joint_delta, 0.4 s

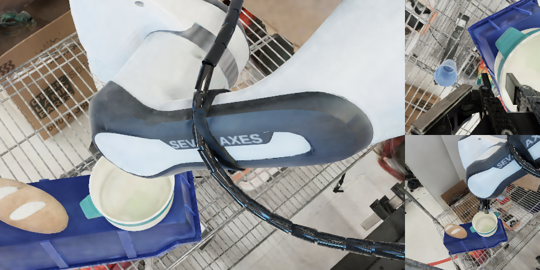R joints 6 35 14 -95 -9 128 -14, 646 212 196, -2 2 -100, -60 80 3, 26. Camera 340 332 864, 35 -26 -90, -60 -80 0

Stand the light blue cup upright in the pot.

R468611497638513464440499
